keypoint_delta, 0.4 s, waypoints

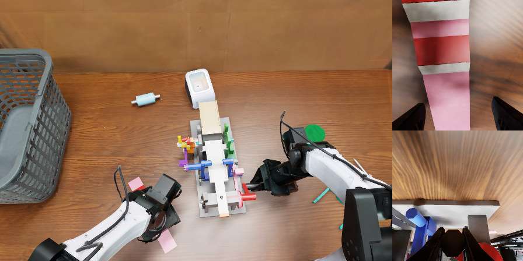R 169 805 247, -58 82 -6, 10 0 -100, 18. L -115 848 143, 2 100 2, 85 -3 53, 64. Camera 866, -1 88 48, 100 1 0

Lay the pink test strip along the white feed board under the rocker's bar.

R500500500502500482498500519 L496508495501502495493498490
